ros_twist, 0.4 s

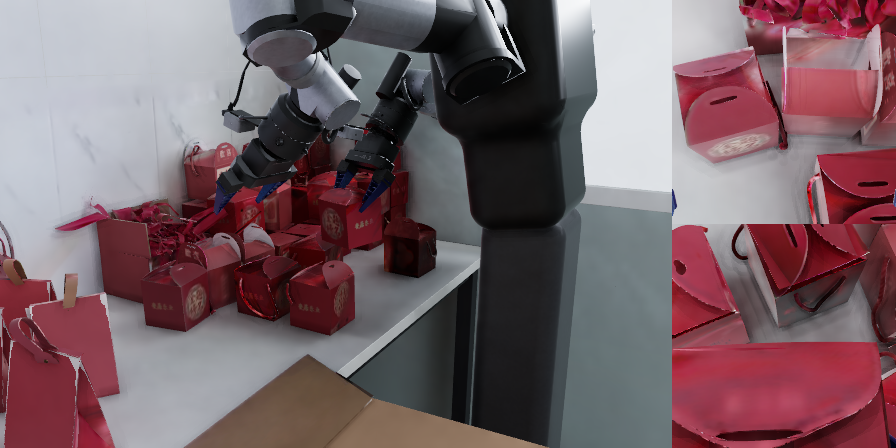R 306 -1 196, 25 58 -78, 92 -39 0, 88. L 397 226 232, 70 -6 -71, -9 -100 0, 102. Camera -323 1074 483, 50 -83 -25, -85 -52 0

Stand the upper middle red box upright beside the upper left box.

right_twist: {linear: {x: -0.050, y: 0.039, z: -0.095}, angular: {x: 0.00, y: 0.01, z: 0.55}}
right_gripper: {position: 0.082}
left_twist: {linear: {x: 0.000, y: 0.000, z: 0.000}, angular: {x: 0.00, y: 0.00, z: 0.00}}
left_gripper: {position: 0.103}
